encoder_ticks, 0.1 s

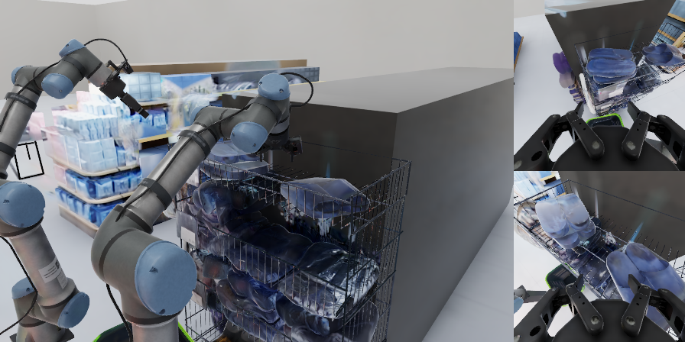R joints -83 -92 -55 -87 109 -27, 572 -287 1324, 51 39 -77, 63 -78 2, 87. L joints -69 -76 -51 -107 63 32, 427 205 1422, 65 -24 -72, -34 -94 0, 87. Camera -279 -1003 1648, 69 65 -31, 68 -73 0
1109,1004,1422,1055,3287,1745,87,1268,1179,1464,835,2763,2409,87

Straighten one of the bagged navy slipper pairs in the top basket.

1086,974,1446,1035,3323,1686,87,1268,1179,1464,835,2763,2409,88
